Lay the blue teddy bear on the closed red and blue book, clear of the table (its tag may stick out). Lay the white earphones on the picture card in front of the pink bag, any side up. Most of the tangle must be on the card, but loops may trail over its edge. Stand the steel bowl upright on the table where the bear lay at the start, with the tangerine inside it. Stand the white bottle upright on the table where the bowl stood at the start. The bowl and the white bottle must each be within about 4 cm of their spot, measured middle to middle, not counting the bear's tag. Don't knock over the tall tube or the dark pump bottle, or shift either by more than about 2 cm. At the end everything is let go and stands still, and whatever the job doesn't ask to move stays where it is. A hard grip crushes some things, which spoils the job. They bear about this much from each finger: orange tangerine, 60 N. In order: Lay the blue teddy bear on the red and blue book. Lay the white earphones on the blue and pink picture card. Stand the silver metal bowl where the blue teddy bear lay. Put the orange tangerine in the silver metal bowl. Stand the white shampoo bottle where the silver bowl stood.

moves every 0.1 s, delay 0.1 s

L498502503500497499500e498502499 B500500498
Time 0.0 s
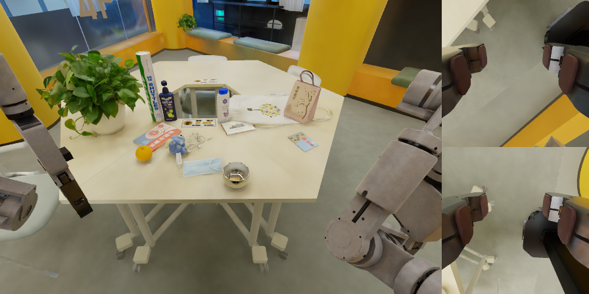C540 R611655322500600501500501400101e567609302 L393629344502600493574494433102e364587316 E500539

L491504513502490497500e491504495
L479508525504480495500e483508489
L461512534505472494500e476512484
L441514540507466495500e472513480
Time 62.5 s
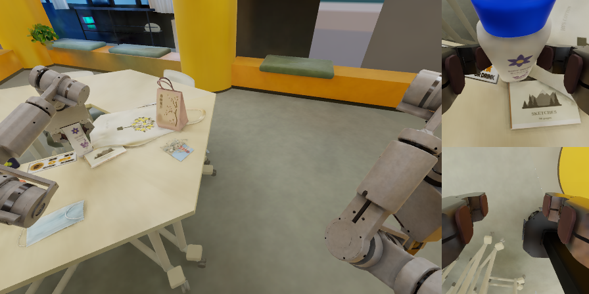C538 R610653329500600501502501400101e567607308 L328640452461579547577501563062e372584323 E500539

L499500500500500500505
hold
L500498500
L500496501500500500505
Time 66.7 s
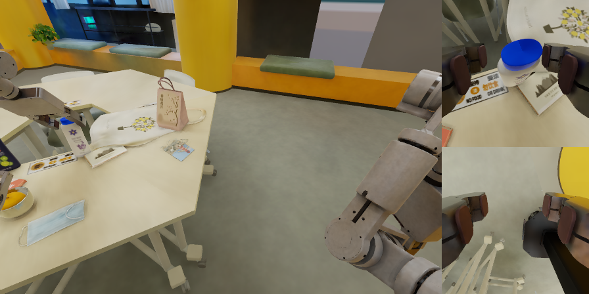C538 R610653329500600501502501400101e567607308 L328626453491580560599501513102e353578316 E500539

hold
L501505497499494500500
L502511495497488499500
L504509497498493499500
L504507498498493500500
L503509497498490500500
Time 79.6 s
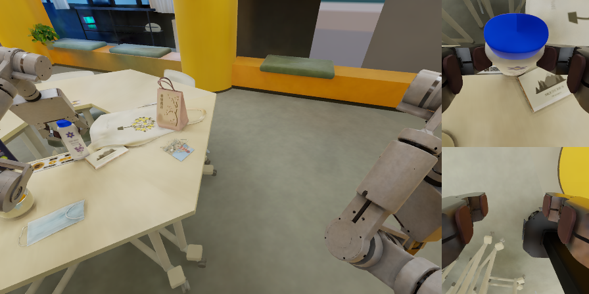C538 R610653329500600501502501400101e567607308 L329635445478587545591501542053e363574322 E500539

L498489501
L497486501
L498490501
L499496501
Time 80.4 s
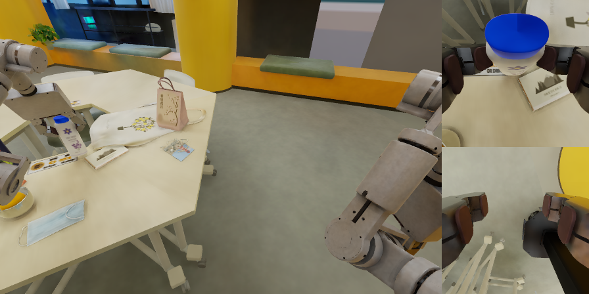C538 R610653329500600501502501400101e567607308 L328630445478587544591501542054e363570323 E500539

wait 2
L501495498500505500500
L502491496500510499500
L502493495501510499500
L501496495500508500500
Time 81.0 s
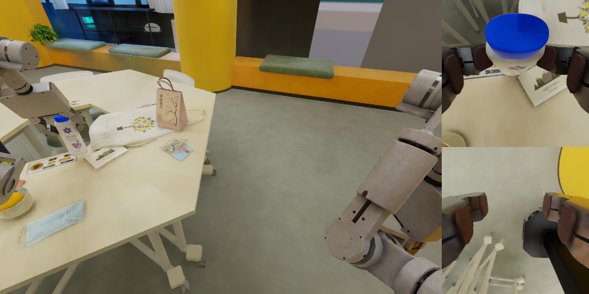C538 R610653329500600501502501400101e567607308 L330628445483587547594501533054e360570322 E500539

L501498495500507500500
L501497496500506500500
L500498496500506500500
L500498497500505500500
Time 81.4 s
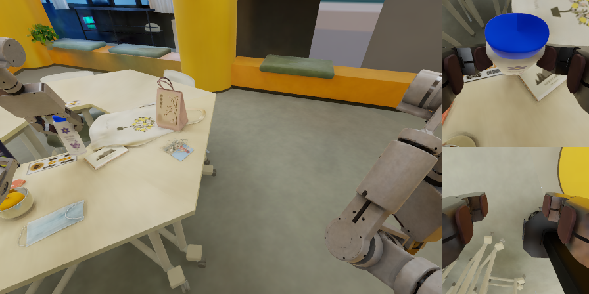C538 R610653329500600501502501400101e567607308 L330627443488587548597501522054e357571320 E500539

L500498497500504500500
L501499497500504500500
L501499497500504500500
L501499498500504500500
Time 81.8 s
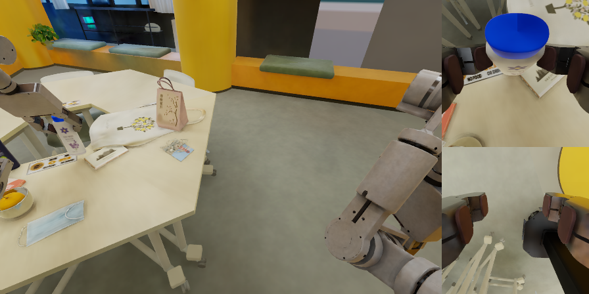C538 R610653329500600501502501400101e567607308 L331626442492587548599501516054e355571319 E500539

L500499498
L500499498500502500500
L500499498500503500500
L500499498500503500500
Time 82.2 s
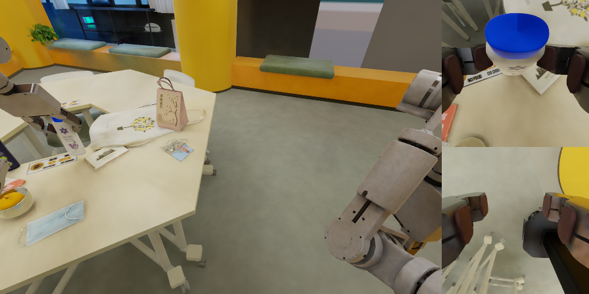C538 R610653329500600501502501400101e567607308 L331626441493587549599501512054e354571318 E500539

L501499498500503500500
L501499498500503499500
L500499498500503499500
L500499498500503500500
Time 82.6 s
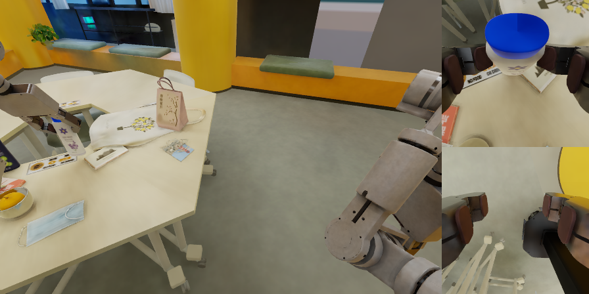C538 R610653329500600501502501400101e567607308 L332625440497587549600500506054e353571318 E500539

L501499499500503500500
L501499499500503500500
L500499499e493500496
Le494501497
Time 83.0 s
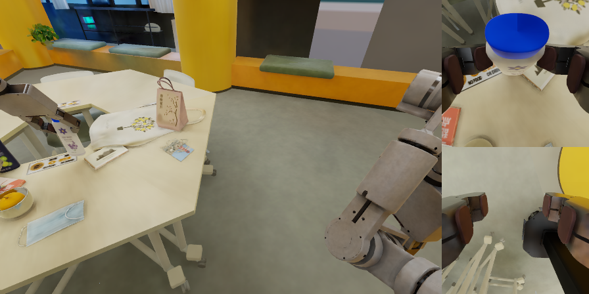C538 R610653329500600501502501400101e567607308 L332625439499587549600500502054e352570317 E500539

L498500499
hold
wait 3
L508501497500503499500e498504499
L528505487498511498500e497508497
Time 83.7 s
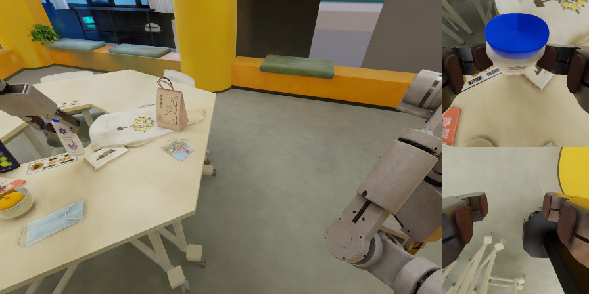C538 R610653329500600501502501400101e567607308 L333625439500587549600500501054e350570316 E500539

L553509472496520496500e497513496
L572509457496529495500e496519494
L583507441497538495500e495523492
L585502425498544495500e494524490
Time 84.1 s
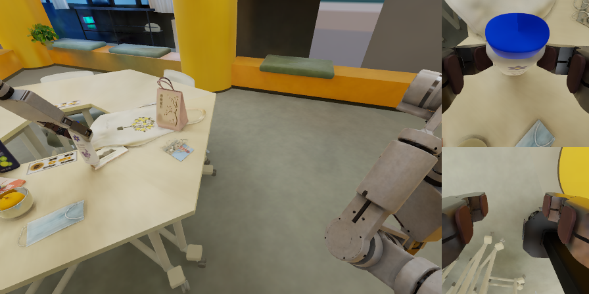C538 R610653329500600501502501400101e567607308 L358627425521589541593493465054e349576314 E500539

L577498411501547496500e494525489
L563497403504549498500e494527487
L546498401505548499500e494524487
L528500406506544500500e495520488
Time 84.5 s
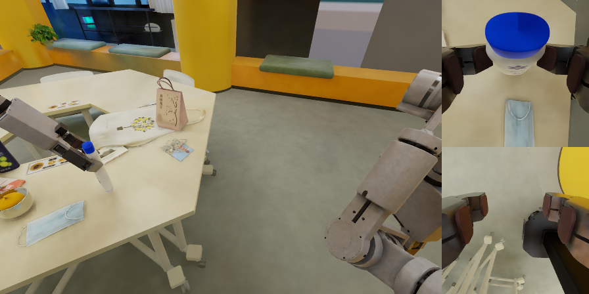C538 R610652329500600501502501400101e567607308 L390627386547587516546492412054e347586310 E500539

L513502420506538501500e496517489
L504503440505529501500e497512492
L500503465503517501500e498507495
L499501488501506500500e499503498
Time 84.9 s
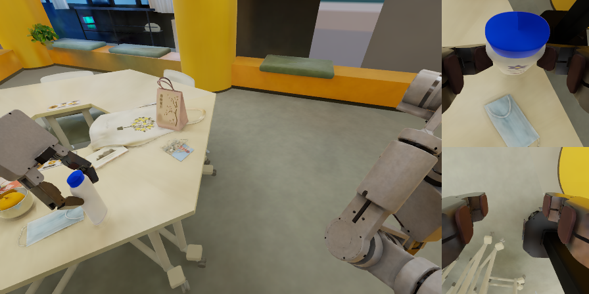C538 R610652329500600501502501400101e567607308 L395627355550587497497499400054e345592306 E500539

L500500498
hold
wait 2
L499507499
L499513499
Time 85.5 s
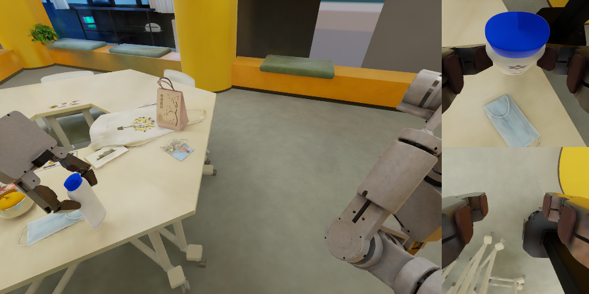C538 R610652329500600501502501400101e567607308 L395628353550587496494499400054e345593305 E500539

L499515499
L499513500
L500511500
L500509499
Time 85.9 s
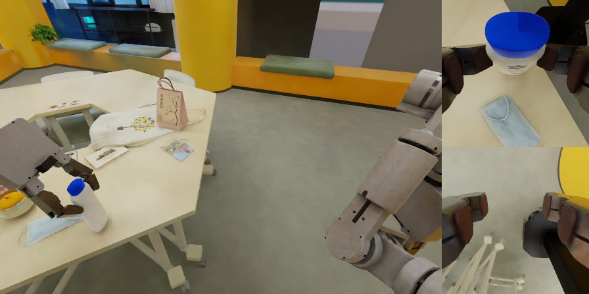C538 R610652329500600501502501400101e567607308 L395633353550587496494499400054e345596303 E500539

L500505499
L500503500
L500502500501500501507
L499500500501500501507
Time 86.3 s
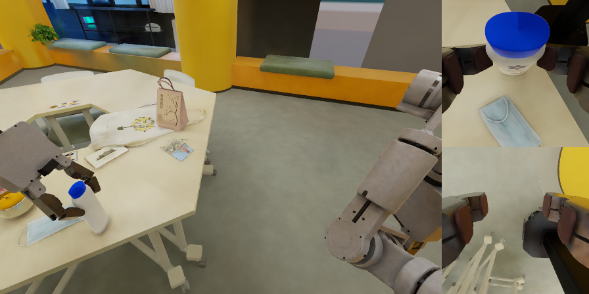C538 R610652329500600501502501400101e567607308 L395635353550587496494499400055e345598302 E500539

L497500500500500500510
L497500500500500500511
L497500501500500500514
L496500501500500500512
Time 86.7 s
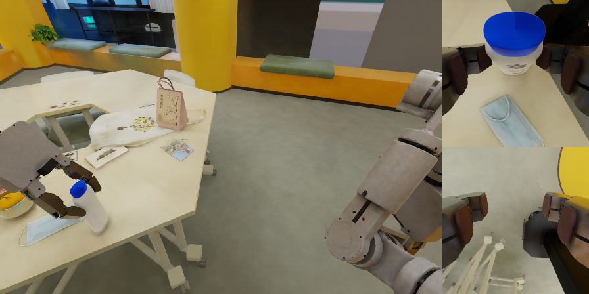C538 R610652329500600501502501400101e567607308 L394635353549587497494500400069e344598302 E500539

L497500500500500500531
L498500500500500500526
L499500500500500500510
hold
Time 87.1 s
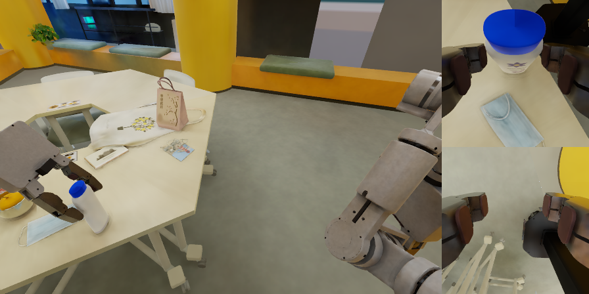C538 R610652329500600501502501400101e567607308 L393635353549587497494500400102e344598302 E500539

L498494500
L495489500
L494487501
L494487501
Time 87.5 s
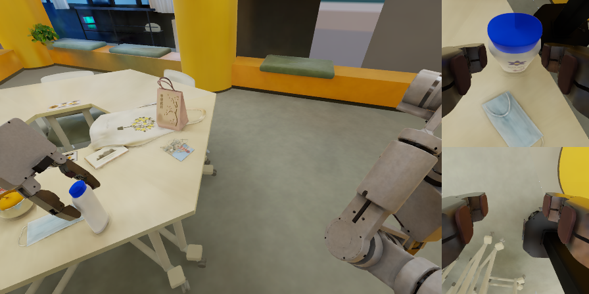C538 R610652329500600501502501400101e567607308 L392632354549587498494501400102e343595303 E500539

L495486501
L494486501
L494487501
L494487500
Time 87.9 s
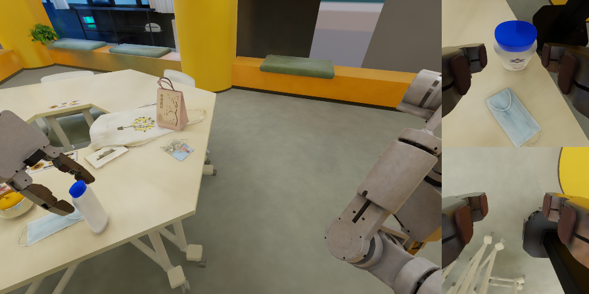C538 R610652329500600501502501400101e567607308 L389626354550587498494501400102e342591304 E500539

L495487500
L495487501
L494487501
L494487501
